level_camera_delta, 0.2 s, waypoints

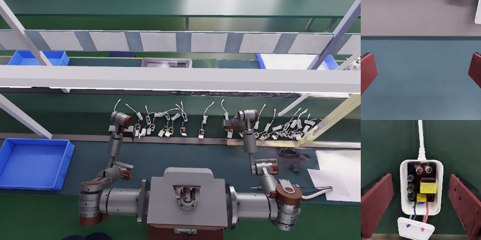R 348 1362 709, 1 98 21, 100 0 -4, 50. L -396 1306 607, -1 100 -2, 100 1 -3, 84. Camera 1393, -1 86 50, 100 2 0

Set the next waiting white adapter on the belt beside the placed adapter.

R492458499500500500499 L500500500500500500500
